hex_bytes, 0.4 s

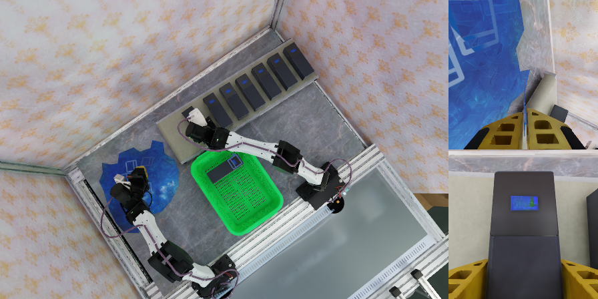R -107 1334 275, -36 81 47, 81 1 59, 55. L -344 1341 92, 2 58 82, -8 -81 58, 1. Camera 1424, 0 99 13, 100 0 0

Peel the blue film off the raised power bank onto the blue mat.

7BF7FF84A8077FF806DAE8516EC88C8128097FAFFF
